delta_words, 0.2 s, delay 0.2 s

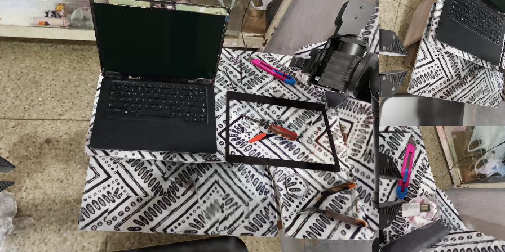R 376 506 433, 22 77 59, 94 0 -35, 38. L -297 492 112, 55 82 14, 25 0 -97, 26. Camera 685, 10 90 43, 99 -11 0

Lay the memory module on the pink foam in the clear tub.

R left 3 up 1 near 8 tipaway 0 open 1 L right 0 open 1
